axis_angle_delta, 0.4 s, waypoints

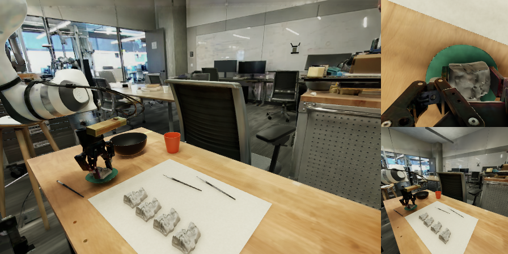R 462 154 37, 7 -19 -98, -94 -35 0, 49. Camera 240 -468 387, 70 64 -31, 67 -74 -2

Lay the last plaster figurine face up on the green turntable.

position: 0.6 0.2 -0.4; rotation: -0.03 -0.18 0.98 0.3; gripper: 6.8
